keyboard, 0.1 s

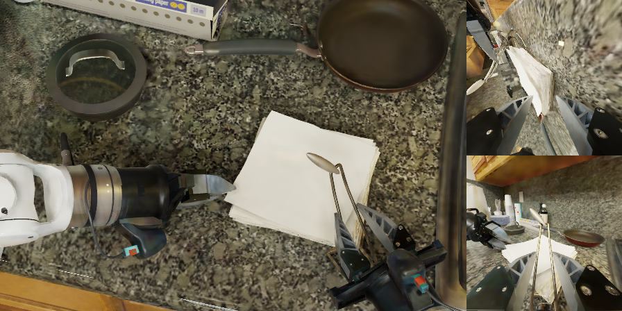R 148 818 391, -40 13 91, 91 -4 41, 28. L -18 871 452, 85 45 27, -50 84 18, 39. Camera 920, 0 86 51, 100 0 0

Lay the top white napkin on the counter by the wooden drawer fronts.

R> a1 x6 L> d4 f1 s2 x1
